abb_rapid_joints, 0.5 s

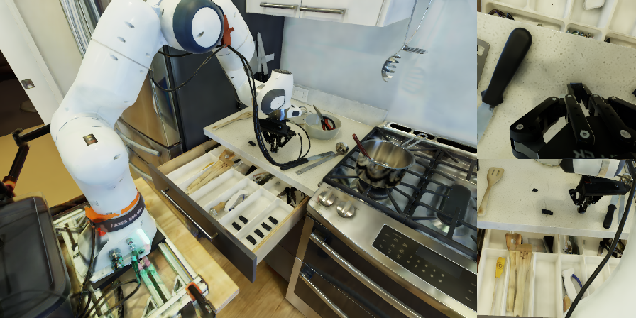R joints -5 38 1 -106 0 146 -16, 642 -53 28, 2 1 -100, -19 98 0, 18. Camera -77 -525 638, 56 55 -62, 69 -72 -1
MoveAbsJ [-5.4,38.3,0.6,-106.0,0.4,145.6,-16.5], vmax, fine, tool0;
g_MoveTo 17.8;

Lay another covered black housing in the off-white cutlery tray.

MoveAbsJ [0.6,23.2,-8.3,-129.6,7.7,152.7,21.5], vmax, fine, tool0;
g_MoveTo 0.0;
